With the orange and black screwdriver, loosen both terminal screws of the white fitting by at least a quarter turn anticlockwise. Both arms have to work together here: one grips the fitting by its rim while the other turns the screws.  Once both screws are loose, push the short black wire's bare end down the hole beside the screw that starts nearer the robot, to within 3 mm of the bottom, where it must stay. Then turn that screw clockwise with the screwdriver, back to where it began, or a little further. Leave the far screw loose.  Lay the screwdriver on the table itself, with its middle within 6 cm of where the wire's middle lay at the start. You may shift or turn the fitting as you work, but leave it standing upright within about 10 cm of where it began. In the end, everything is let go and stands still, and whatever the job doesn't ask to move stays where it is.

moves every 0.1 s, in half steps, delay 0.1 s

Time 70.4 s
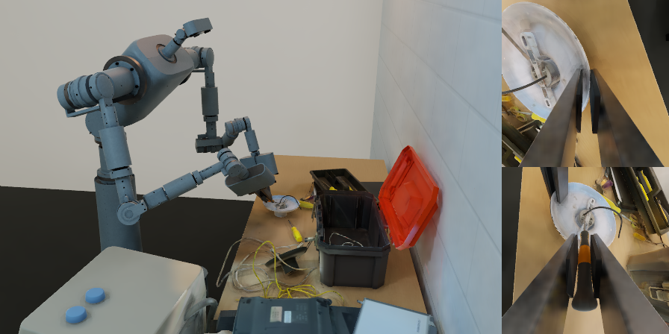C520 R516698694548571552587457478012e406674616 L517711721526594479427533560007e467680808

R507510508505506509490
R506512511505504509490
R505510509505504507490
R505508507502504506490
R503504503
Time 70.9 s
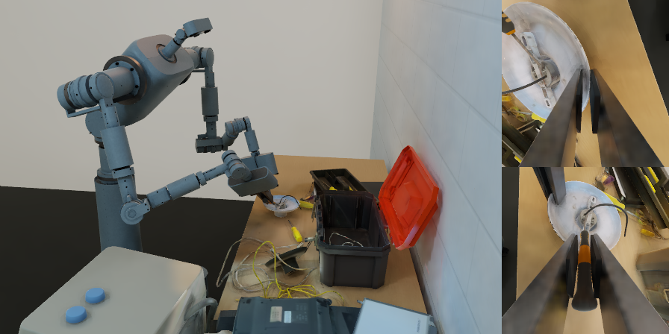C520 R517700696545572553589464472012e408674619 L517711721526594479427533560007e467680808

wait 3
R501500502
R501502504501502502490
R500502504
R500502506503502503490
R502502506
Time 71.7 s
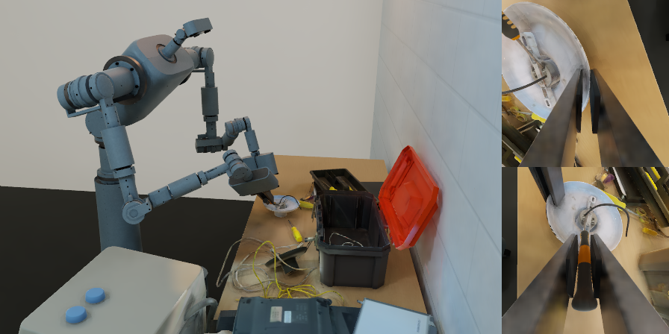C520 R518701697545573552589466471012e409674620 L517711721526594479427533560007e467680808

R503502503501502504490
R501500504
R501498504
R501498504501502502490
R501498504
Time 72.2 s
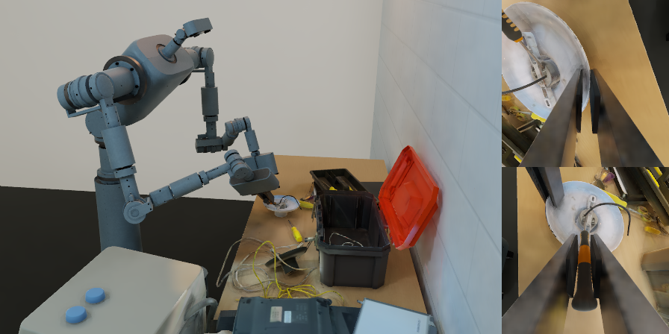C520 R518701697544573552590468469012e409674621 L517711722526594480427533559007e467680808

R500496504501502504490
R499496503
R501496504
R501498504503500501490
hold
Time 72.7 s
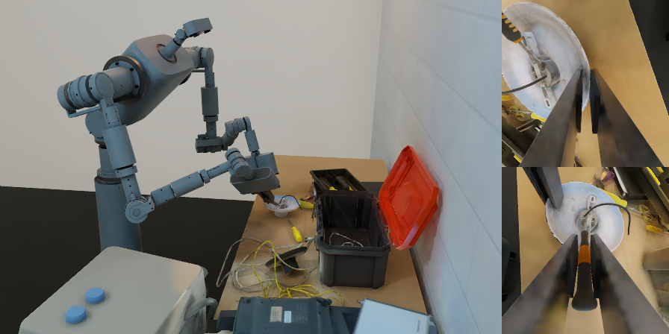C520 R518701698543574552590471468012e410674622 L517711722526594480427533559007e467680808

hold
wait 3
R500498500
R501498502501502502490
hold
R501498502501502502490
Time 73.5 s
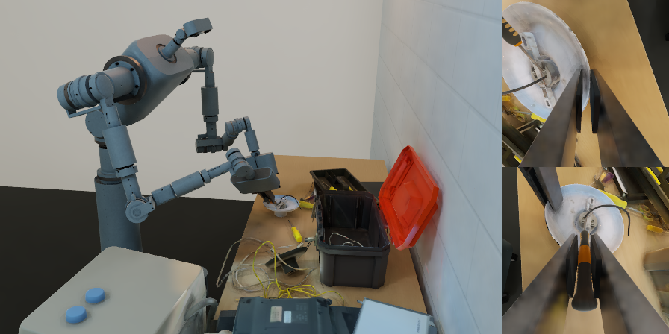C520 R519701698543574553590472467012e411674623 L517711722526594480427533560007e467680808

hold
hold
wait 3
R500500500505504507490
R500500500509506512490
R501500502510508516490
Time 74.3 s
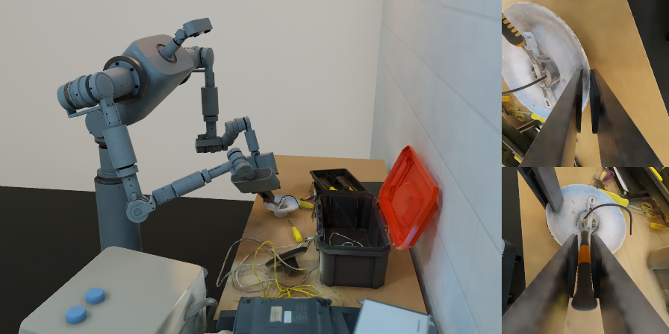C520 R518701698541574553590476464012e412673624 L517711722526594480427533560007e467680808

R502500499511512519490
R502500499511512519490
R502498499511512519490
R502498499511512519490
R504500499511512519490
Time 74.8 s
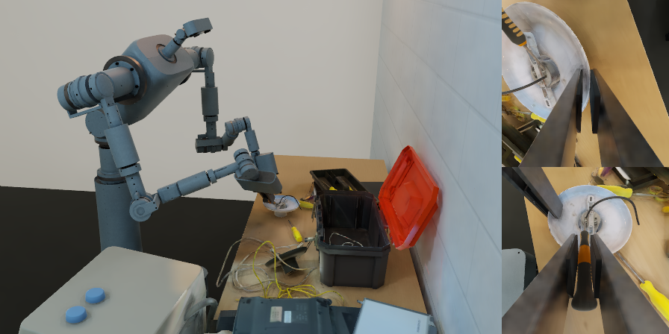C520 R518701698533575557588497453012e415673627 L517711722526594480427533560007e467680808

R504500499509512520490
R504498499509512520490
R504498499510510516490
R502498499509508512490
R502500499503504508490
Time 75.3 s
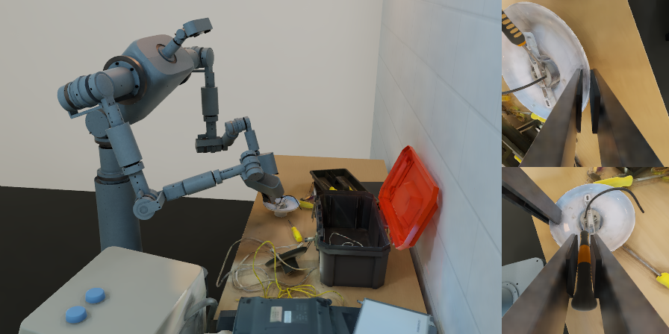C520 R519701698527575561582516445012e418672630 L517711722526594480427533560007e467680808

hold
hold
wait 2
R500500500504504505490
R500500500506508511490
R502500499508510516490
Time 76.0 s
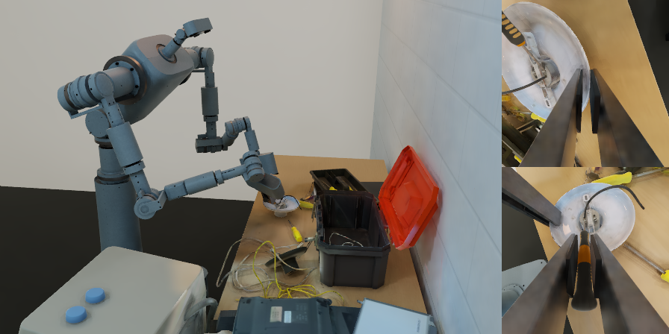C520 R519701698525574562579521442012e419671631 L517711722526594480427533560007e467680808

R503502497511512519490
R503500497511512519490
R502500499511512519490
R502500499512512521490
R502502499512512521490
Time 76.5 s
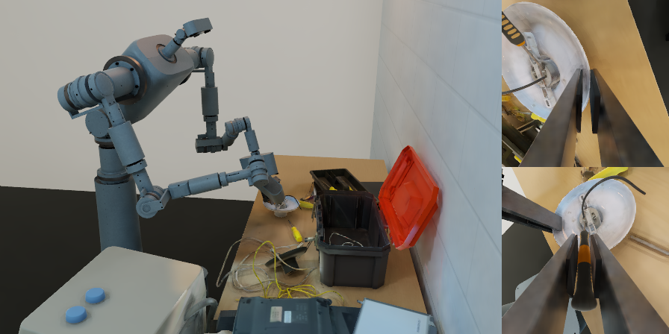C520 R520701697519572567567540437012e421670634 L517711722526594479427533560007e467680808

R504502499511512519490
R501502497512512521490
R501500497512514521490
R502500499511514519490
R502500499511512519490
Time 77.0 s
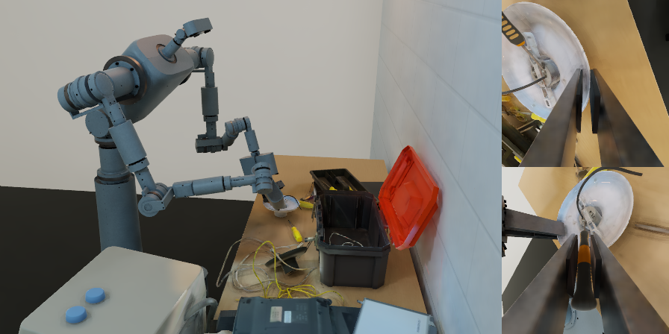C520 R520701697514568572549558435012e424669636 L517711722526594479427533560007e467680808

R502502499510512522490
R502502499510512522490
R502500499512512521490
R502500499511510517490
R500500500507508512490
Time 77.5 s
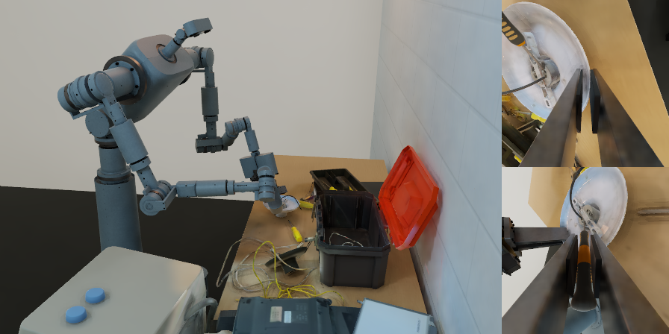C520 R520702697510562578527573438012e426668638 L517711722526594479427533560007e467680808

R500500500505504507490
Re501500491
Re500500489
hold
hold
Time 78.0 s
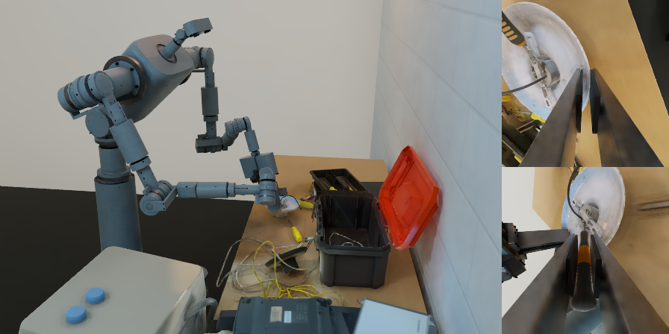C520 R520702696510560579524576439012e426668638 L517711722526594479427533560007e467680808

hold
R499500498502504506490
R501500497506508511490
R500500500511510517490
R500500500513512523490
R502500499513512523490
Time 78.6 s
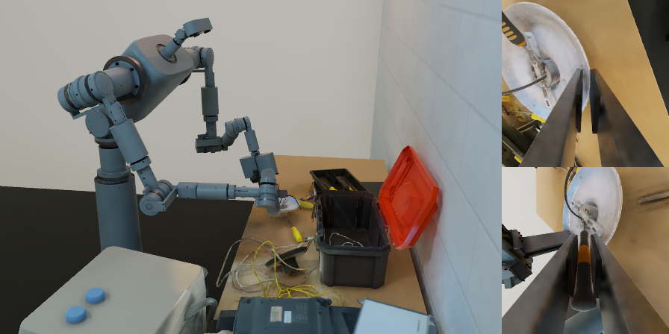C520 R520702696509557582512581442012e427667639 L517711721526594479427533560007e467680808

R502500499513512523490
R502502499511512524490
R501502497511512524490
R501502497511510519490e503498490
R502500499510508516490e501500487
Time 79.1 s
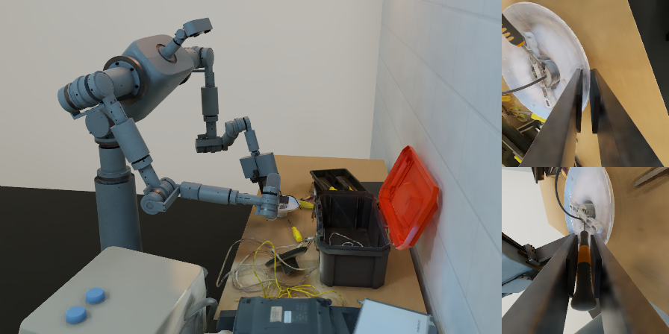C520 R521702696507549587487587452012e429666640 L517711722526594479427533559007e467680808

R500502500503504509490
hold
hold
hold
R499502498504504505490
R497504499505508509490
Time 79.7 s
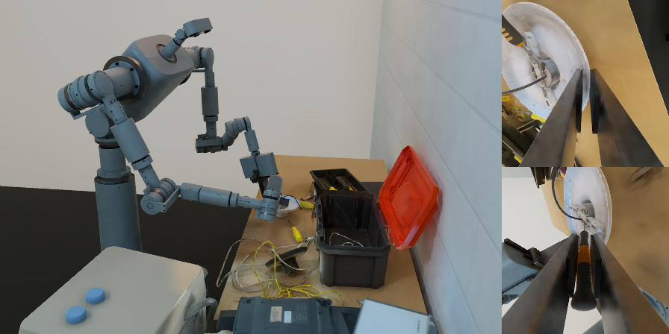C520 R521702696507547588480587455012e429666639 L517711722526594479427533559007e467680808

R496504500507510514490
R496502501509512520490
R500502500511514519490
R500502500511514519490
R498502501511512519490
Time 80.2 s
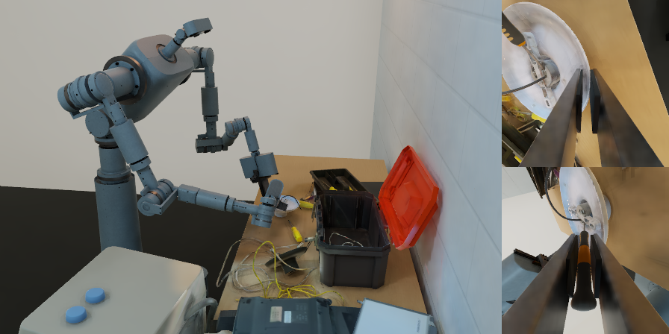C520 R520703696510541591463586465012e427668640 L517711722526594479427533560007e467680808

R498502501511512519490e490506495
R498502501511512519490e489506493
R497502499511512519490
R499502498509510518490
R500502500507506514490
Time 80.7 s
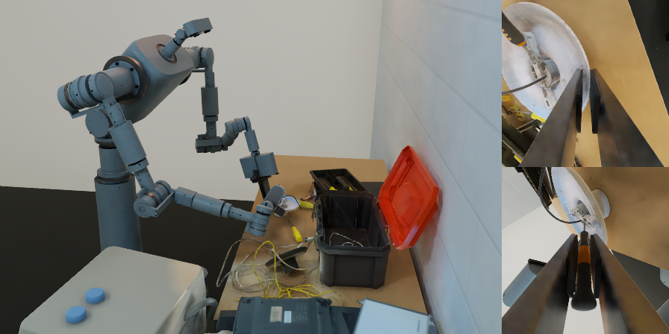C520 R520703696514534593444580479012e424669641 L517711722526594479427533559007e467680808

R498500501505504507490
hold
hold
hold
hold
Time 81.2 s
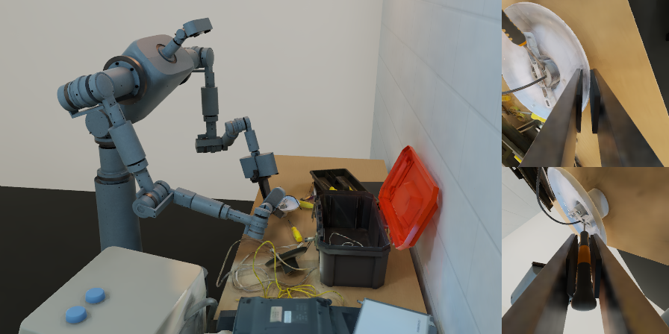C520 R520703696515532594440578483012e424670642 L517711722526594479427533559007e467680808

R499500496
R498498494
R494492489
R493486486
R491478482
R490474478497500499490
R493480481490502495490
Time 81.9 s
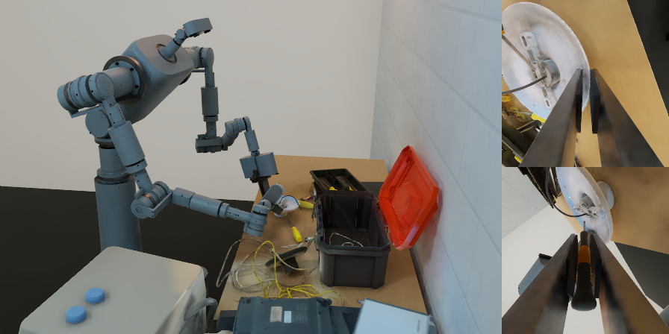C520 R519699694515531594441579483012e422671641 L517711722526594479427533560007e467680808

R498486484485504493490
R500486477472508489490e468516484
R499482468460512483490e458520479
R497480463446514475490
R499478458438516472490
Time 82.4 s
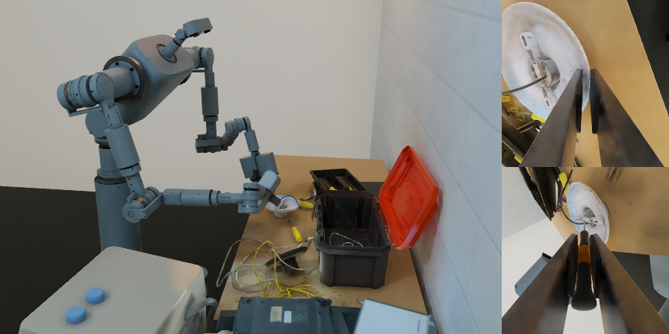C520 R519693686527552581447578467012e415674638 L517711721526594479427533560007e467680808

R499480458433518469490
R500486460429518469490
R501492461429518469490
R503496463430518466490
R505506462431518468490
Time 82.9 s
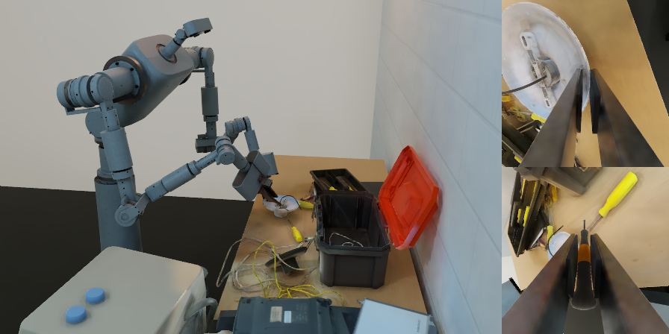C520 R520690674557577529458557430012e404678635 L517711721526594479427533560007e467680808

R506512464431518470490
R510520462431518470490
R511524462431518470490
R510528462440516475490
R514528467449512478490
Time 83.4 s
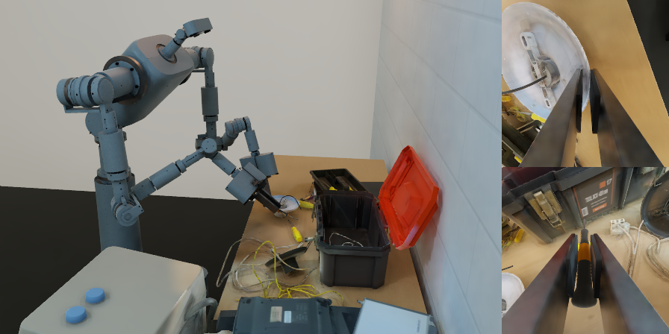C520 R523695660578553466453514413012e393680640 L517711721526594479427533560007e467680808

R512538474462508484490
R506552483475506490490
R503568490487504494490
R500578500493500498490
R498572501
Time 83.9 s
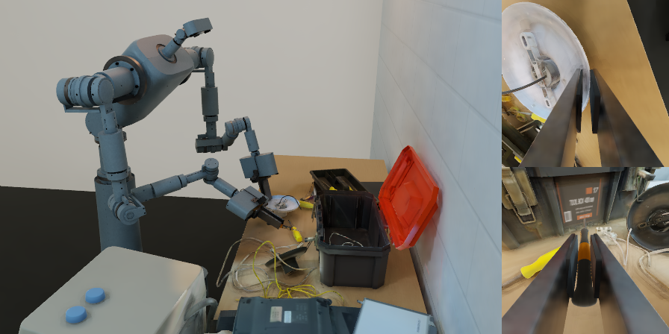C520 R526708655580536452449501414012e391680642 L517711721526594479427533560007e467680808

R498562501
R500538500
R500518500
R500504500
hold
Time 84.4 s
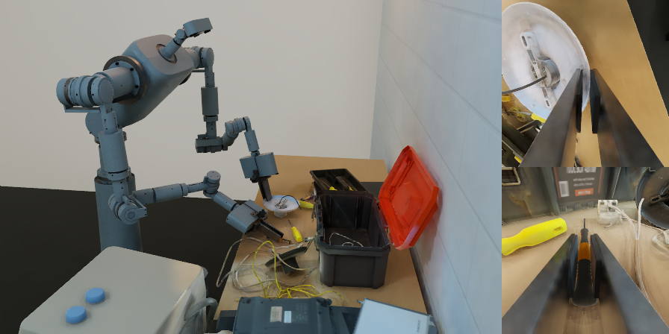C520 R525719655580536452449499414012e391680643 L517711721526594479427533560007e467680808

hold
hold
R498498501500500500514 L500500500500500500514
R496494501500500500514 L500500500500500500507
R496484501500500500511 L500500500500500500506
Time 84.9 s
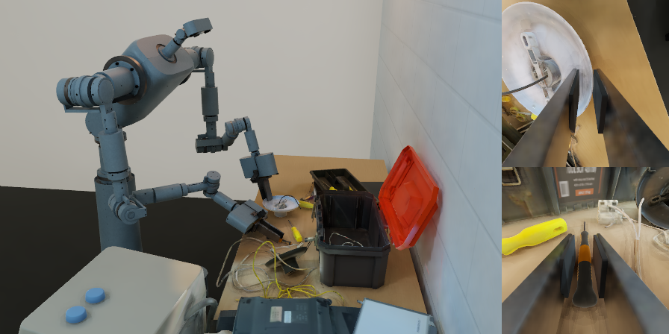C520 R525718655580536452449500414022e391680643 L517711721526594479427533560015e467680808

R497476499
R499446498 L499490503
R500418500 L495482504
R501426502 L486458509499500498500e490502489
R501444502 L480438516497500497500e487502488
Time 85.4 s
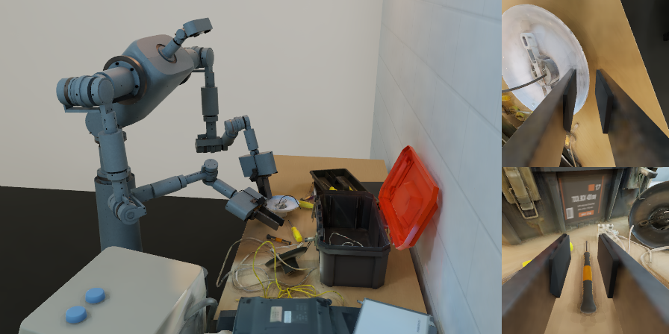C520 R525705657580536453449500414029e391680643 L516709723526595480427533560020e466680807

R500472500 L481444511494502496500
R502492499 L484456510
L491478503
L499494498
hold
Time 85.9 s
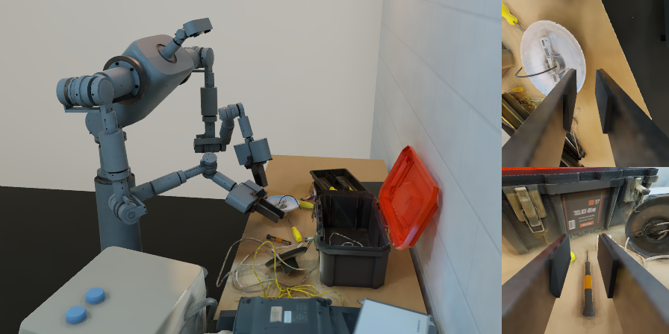C520 R525700657581536453449500414029e391680642 L511698726527594478428535560020e465680806

hold
hold
hold
hold
hold
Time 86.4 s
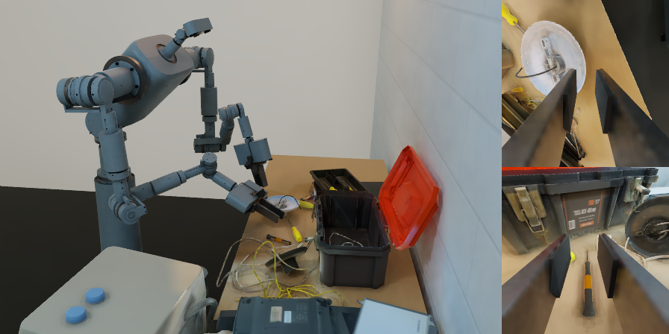C520 R525700657581536453449500414029e391680642 L511698725527594478428535560020e465680805

hold
hold
hold
hold
hold
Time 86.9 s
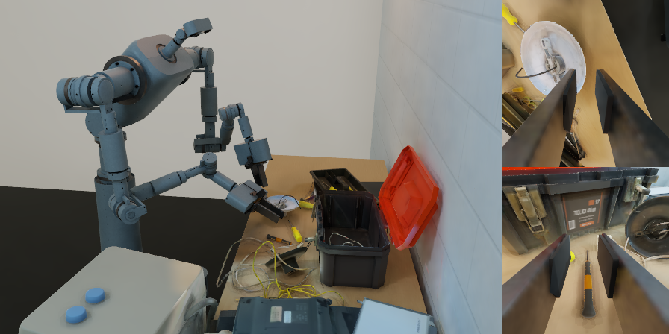C520 R525700657581536453449500414029e391680642 L511698725527594478428535560020e465680805

hold
hold
hold
hold
hold
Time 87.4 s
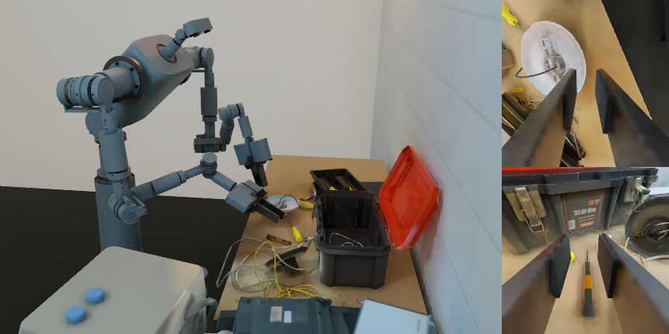C520 R525700657581536453449500414029e391680642 L511698725527594478428535560020e465680805

done
